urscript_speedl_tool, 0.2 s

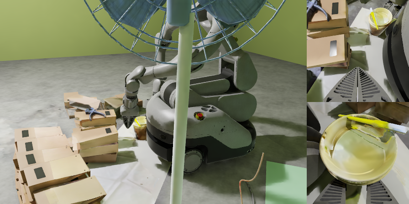R -44 881 1861, -26 89 -37, -81 0 59, 60. L -151 692 1481, -13 92 37, 98 6 20, 0. Camera 936, 0 34 94, 100 0 0

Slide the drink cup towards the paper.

speedl(in_tool([0.050, 0.021, 0.027, 0.05, 0.02, -0.12]), a=5) # right
rq_move(124) # right
speedl(in_tool([0.024, 0.026, 0.032, 0.01, -0.02, -0.03]), a=5) # left
rq_move(255) # left
